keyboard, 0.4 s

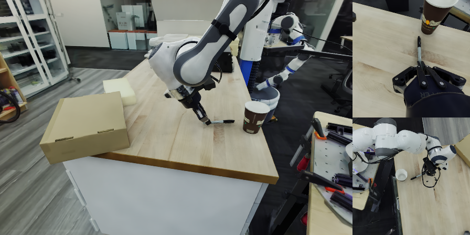R 127 408 588, 57 82 8, 13 0 -99, 9. Camera 433, 0 55 83, 100 0 0

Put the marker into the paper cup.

> d8 r92 s3 k5 q5 j9 x9
